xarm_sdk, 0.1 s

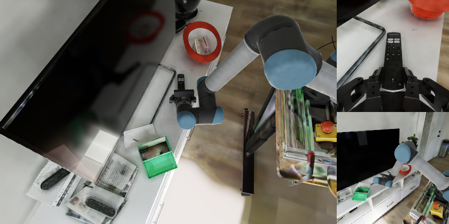R 625 -7 224, 7 -80 -59, -100 -8 -1, 35. Camera 644 595 1215, 4 -45 -89, -100 -6 -2
arm.set_servo_cartesian([625.1, -7.2, 223.6, -179.4, -53.7, -85.7])
arm.set_gripper_position(349)

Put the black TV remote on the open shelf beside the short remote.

arm.set_servo_cartesian([624.7, -6.9, 226.3, -179.3, -53.8, -85.8])
arm.set_gripper_position(3)
